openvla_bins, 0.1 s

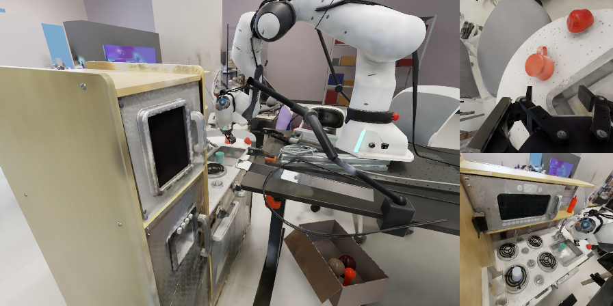R -12 -91 1234, 7 36 93, 53 78 -34, 72. Camera 469, 0 -92 -40

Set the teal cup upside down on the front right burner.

127 130 125 122 134 141 208
